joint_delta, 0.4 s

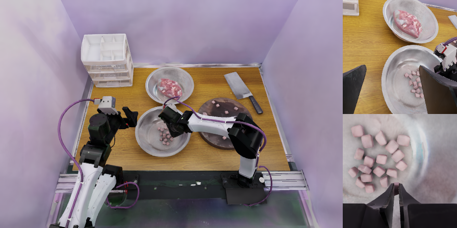R joints 57 108 74 -33 15 28, 240 23 53, 41 19 -89, 44 -90 1, 7. L joints -11 30 36 -19 4 -17, 251 236 247, 94 -25 -25, -17 -94 30, 86. Camera -169 45 965, 50 -1 -87, -1 -100 0

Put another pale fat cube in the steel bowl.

R500498500500500500526
